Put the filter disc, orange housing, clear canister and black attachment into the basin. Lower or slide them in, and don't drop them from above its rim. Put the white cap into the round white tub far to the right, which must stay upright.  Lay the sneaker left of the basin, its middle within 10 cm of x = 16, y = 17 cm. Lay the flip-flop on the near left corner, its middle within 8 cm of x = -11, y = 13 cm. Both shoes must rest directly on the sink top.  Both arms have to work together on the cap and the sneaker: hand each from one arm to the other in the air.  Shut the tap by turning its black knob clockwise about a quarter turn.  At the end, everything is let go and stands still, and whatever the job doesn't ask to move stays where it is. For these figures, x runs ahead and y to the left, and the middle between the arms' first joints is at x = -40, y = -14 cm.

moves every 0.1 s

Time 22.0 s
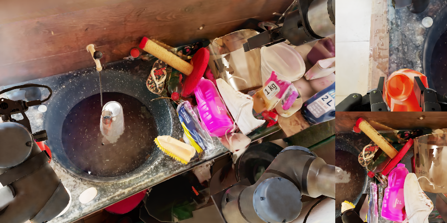C559 R580605365482589541591499542088 L429676311469589533589515543039

L500500500501500500460
L500500500500500500464
L500500500500500500464
L500500500500500500464
hold
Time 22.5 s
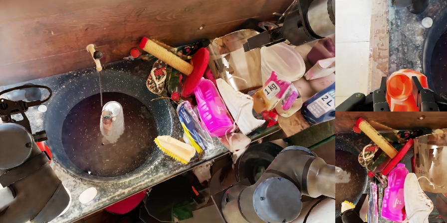C559 R580605365482589541591499542088 L429676311469589534589515543036

hold
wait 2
L500494500
L501488500
L501482501
L501486501
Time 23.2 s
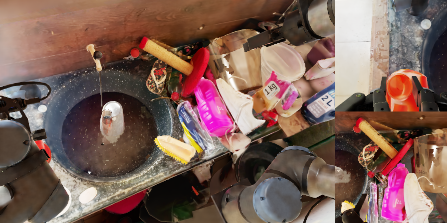C559 R580605365482589541591499542088 L429673311469589533589515543036

L503487502
L505487502
L507484502
L506488502
L508490502
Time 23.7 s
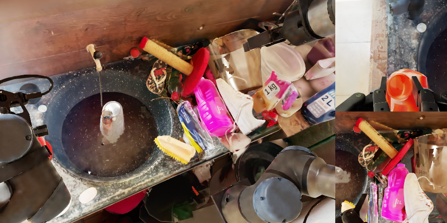C559 R580605365482589541591499542088 L431667311469589534589515543036

L510490503
L512488503
L509491503
L508493502
L508494502
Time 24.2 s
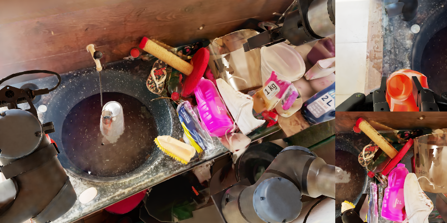C559 R580605365482589541591499542088 L435664312469589533589515543036

L509494503
L508494503
L507495502
L506495502
L504496502
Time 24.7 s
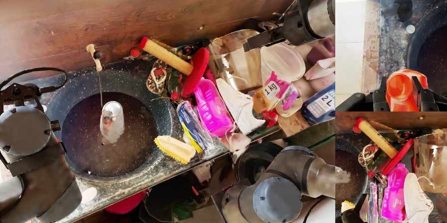C559 R580605365482589541591499542088 L439662313469589534589515543036

L504496502
L504496501
L505496501
L504496501
L503497502
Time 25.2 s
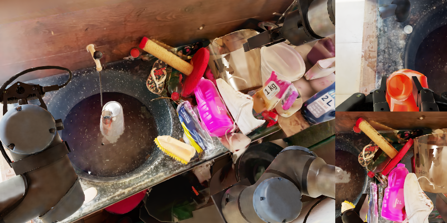C559 R580605365482589541591499542088 L441661313469589534589515543036

L503497502
L503497501
L503498501
L502497501
L502497502
